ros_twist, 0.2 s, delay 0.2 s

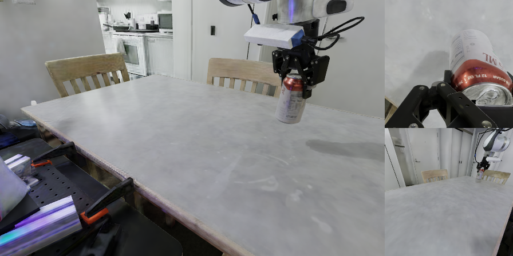R 589 -331 149, 22 -12 -97, 52 85 2, 67. Camera 26 -421 308, 71 53 -47, 60 -80 0

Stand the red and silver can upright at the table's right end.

twist: {linear: {x: 0.016, y: -0.123, z: -0.069}, angular: {x: -0.01, y: 0.02, z: -0.05}}
gripper: {position: 0.066}
